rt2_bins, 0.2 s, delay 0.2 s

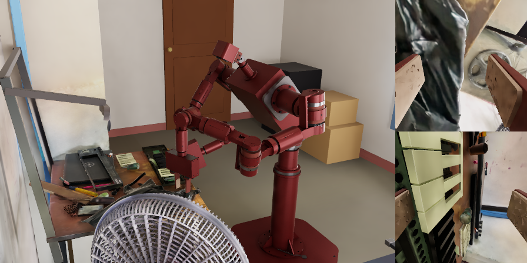R 606 -71 64, 93 -11 -34, 34 -5 94, 74. L 687 252 116, -1 0 -100, -42 91 1, 48. Base. Head 0 63. Camera 1196 1593 876, -37 -86 -34, -92 39 0

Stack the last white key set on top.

0 131 127 127 128 128 127 1 128 128 128 128 128 128 89 128 128 128 128 128
